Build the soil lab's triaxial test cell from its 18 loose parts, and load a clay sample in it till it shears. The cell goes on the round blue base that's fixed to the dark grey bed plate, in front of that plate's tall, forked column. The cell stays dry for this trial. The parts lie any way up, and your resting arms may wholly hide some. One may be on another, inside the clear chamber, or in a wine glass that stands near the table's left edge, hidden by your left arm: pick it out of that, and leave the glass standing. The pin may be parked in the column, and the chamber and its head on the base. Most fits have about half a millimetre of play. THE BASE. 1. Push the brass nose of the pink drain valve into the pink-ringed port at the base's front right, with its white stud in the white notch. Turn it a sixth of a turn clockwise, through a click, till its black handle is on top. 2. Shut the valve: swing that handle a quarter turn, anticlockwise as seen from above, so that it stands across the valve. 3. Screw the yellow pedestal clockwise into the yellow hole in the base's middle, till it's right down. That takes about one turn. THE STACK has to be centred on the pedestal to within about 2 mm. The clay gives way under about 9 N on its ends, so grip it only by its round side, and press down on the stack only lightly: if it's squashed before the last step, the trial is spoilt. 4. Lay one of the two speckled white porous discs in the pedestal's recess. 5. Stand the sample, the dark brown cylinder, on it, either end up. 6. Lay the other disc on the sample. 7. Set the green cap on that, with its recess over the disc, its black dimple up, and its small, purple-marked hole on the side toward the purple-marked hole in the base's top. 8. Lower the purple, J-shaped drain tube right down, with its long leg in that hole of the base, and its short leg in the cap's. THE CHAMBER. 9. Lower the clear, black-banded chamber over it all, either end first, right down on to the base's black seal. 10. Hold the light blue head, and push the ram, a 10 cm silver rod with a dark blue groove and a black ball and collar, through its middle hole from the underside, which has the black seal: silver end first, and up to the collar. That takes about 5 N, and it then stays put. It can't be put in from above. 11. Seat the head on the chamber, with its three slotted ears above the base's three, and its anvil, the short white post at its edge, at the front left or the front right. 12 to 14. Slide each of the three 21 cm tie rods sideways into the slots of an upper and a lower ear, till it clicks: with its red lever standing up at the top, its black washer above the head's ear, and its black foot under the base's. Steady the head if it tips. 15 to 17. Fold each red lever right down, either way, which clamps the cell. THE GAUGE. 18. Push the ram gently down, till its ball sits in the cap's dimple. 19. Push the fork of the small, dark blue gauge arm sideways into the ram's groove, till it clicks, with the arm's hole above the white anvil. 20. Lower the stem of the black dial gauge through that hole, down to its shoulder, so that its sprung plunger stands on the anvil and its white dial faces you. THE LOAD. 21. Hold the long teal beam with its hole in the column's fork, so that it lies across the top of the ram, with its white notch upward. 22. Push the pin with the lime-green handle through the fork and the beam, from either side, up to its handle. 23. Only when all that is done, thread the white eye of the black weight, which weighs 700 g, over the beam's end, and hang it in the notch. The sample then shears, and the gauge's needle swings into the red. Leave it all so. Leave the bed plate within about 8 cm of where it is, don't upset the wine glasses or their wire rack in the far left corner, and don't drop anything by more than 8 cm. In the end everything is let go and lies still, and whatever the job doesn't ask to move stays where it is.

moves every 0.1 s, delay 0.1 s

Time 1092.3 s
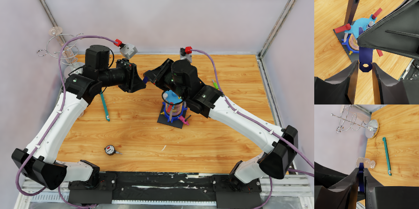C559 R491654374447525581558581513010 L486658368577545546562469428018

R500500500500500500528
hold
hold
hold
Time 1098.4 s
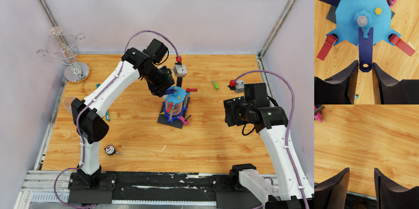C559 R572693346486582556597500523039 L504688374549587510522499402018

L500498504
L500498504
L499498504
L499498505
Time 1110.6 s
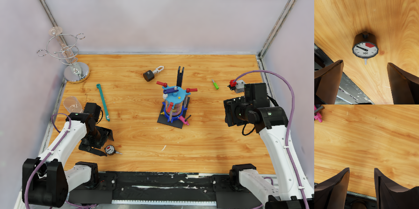C559 R572693346486581556597500523039 L439730330501600500530500595065

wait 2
L501506505502500500500
L502513509505501499500
L502518510505501499500
L503519511505501499500
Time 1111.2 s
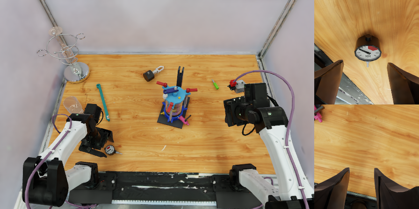C559 R572693346486581556597500523039 L439733328501600498530501595065

L503517512505501499500
L503517510504501499500
L502514506503500500500
L502511502501500500500
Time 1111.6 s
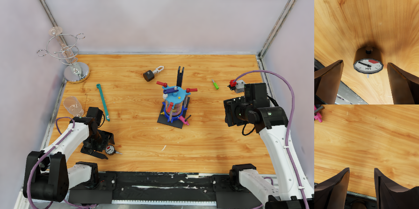C559 R572693346486581556597500523039 L439739328501600498530502595065

L502506503
L502502505
L502500506503500499500
L502500506503500499500
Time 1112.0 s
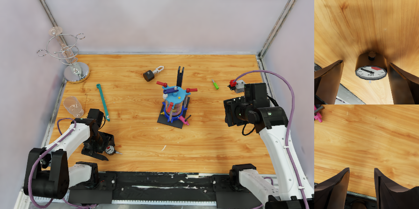C559 R572693346486581556597500523039 L439740327500600496530503595065

L502500506503500499500
L502500506
L502499505
L501499504
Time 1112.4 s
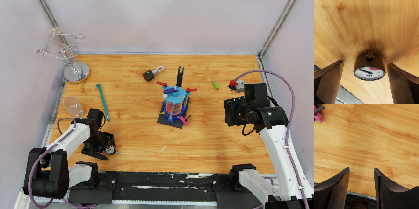C559 R572693346486581556597500523039 L439741328500600498530502595065

L501499502
hold
hold
hold
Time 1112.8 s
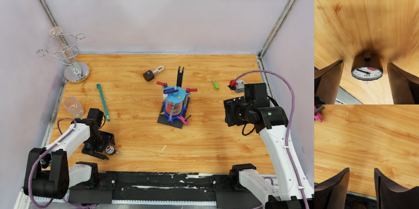C559 R572693346486581556597500523039 L439741329501600499530501595065

L501499500500500500460
L501499500500500500460
L501499500500500500460
L501499500500500500460
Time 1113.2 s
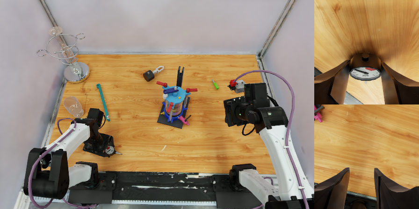C559 R572693346486581556597500523039 L439741329501600499530501595044

L500499500500500500460
L500499500500500500460
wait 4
L499497493497500501490
L497493484493500502490
L495484484494501504490
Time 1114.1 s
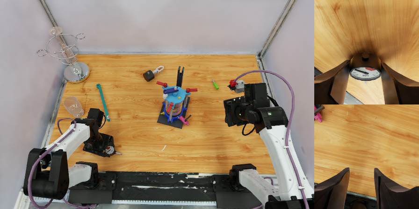C559 R572693346486581556597500523039 L439740328501600498530502595044

L493476488495502505490
L496466500503508508490
L499461507508513509490
L505459513514521512490
